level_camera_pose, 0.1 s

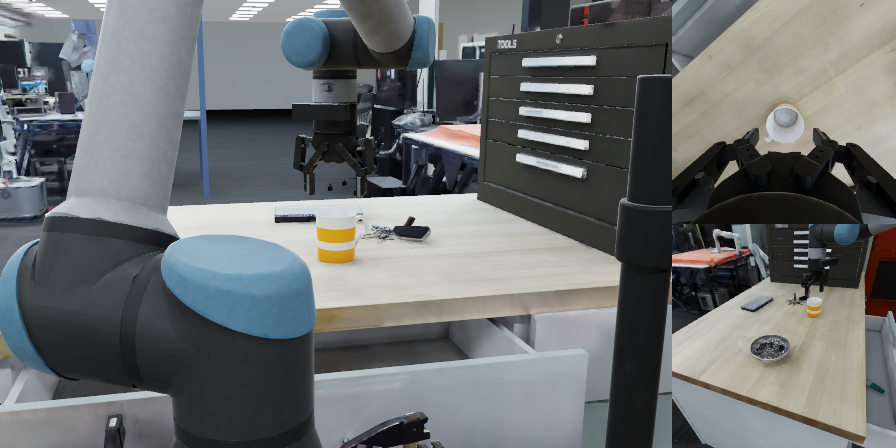R -1 201 1149, 0 100 0, -94 0 35, 85. Camera 321, 0 22 98, 100 0 0
R500550537500600500406500535085

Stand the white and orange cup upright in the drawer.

R500551537501600500406501535085
